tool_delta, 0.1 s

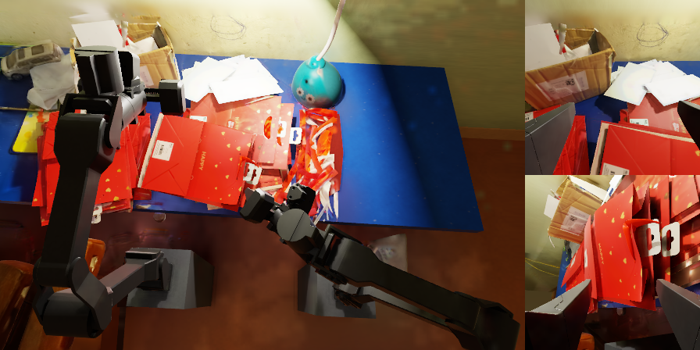R -9 708 212, -58 43 69, 57 82 -3, 55. L -232 579 406, 4 63 78, 100 -1 -5, 86. Camera 872, 0 94 35, 100 0 0

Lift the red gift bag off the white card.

R461510492509489517498 L500500500
